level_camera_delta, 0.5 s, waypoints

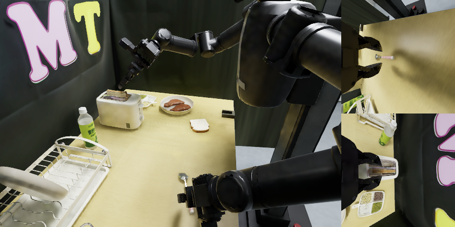R -253 436 989, -63 76 16, 25 0 97, 36. L 70 612 450, -7 82 57, -99 0 -13, 43. Camera 662, 0 52 85, 100 0 0

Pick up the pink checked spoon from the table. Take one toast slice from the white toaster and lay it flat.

R483525506500500500494 L500531508500500500494
